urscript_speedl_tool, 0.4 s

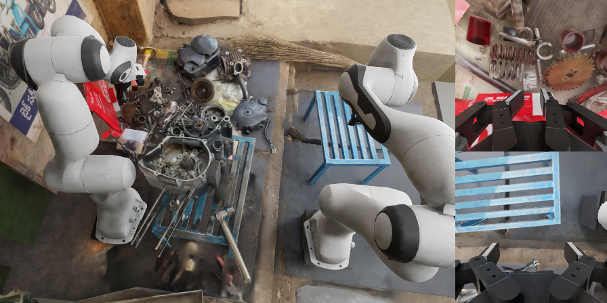R 439 901 571, -1 100 0, -10 0 -100, 85. L -457 1177 800, -32 94 -13, 40 0 -92, 25. Camera 1219, 2 91 42, 100 -2 0

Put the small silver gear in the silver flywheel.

speedl(in_tool([0.000, 0.000, 0.000, 0.00, 0.00, 0.00]), a=5) # right
rq_move(0) # right
speedl(in_tool([0.002, -0.001, 0.002, 0.00, 0.00, 0.00]), a=5) # left
rq_move(179) # left
